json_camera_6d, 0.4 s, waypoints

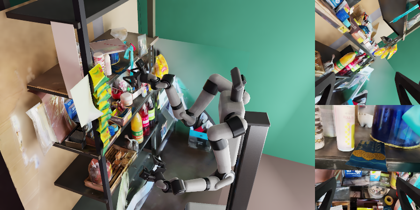R -163 -171 1689, -89 -21 41, 45 -59 67, 81. L -43 307 1607, -43 -63 64, 57 -74 -35, 81. Base. Camera 1197, 0 -83 -56
{"right": {"position": [-0.163, -0.171, 1.689], "rotation": [-0.106, -0.779, -0.619, 0.448, -0.593, 0.669], "gripper": 0.081}, "left": {"position": [-0.043, 0.307, 1.607], "rotation": [-0.695, -0.216, -0.686, 0.573, -0.743, -0.346], "gripper": 0.081}, "base": [0.000, 0.000, 0.000]}

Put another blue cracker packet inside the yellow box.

{"right": {"position": [-0.157, -0.194, 1.673], "rotation": [-0.078, -0.846, -0.527, 0.494, -0.492, 0.717], "gripper": 0.082}, "left": {"position": [-0.043, 0.307, 1.607], "rotation": [-0.695, -0.216, -0.686, 0.573, -0.743, -0.346], "gripper": 0.080}, "base": [0.000, 0.000, 0.000]}
